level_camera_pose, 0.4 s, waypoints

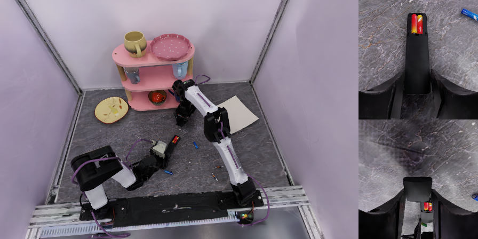R 4 884 604, -2 100 2, 85 3 -52, 37. L -79 900 415, 46 32 82, 87 0 -49, 38. Camera 925, -1 82 57, 100 1 0
R501721401498600502585503448037 L480725354546532582587500451038

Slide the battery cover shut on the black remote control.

R496715381500600498585499448000 L481726353547535581586500450000
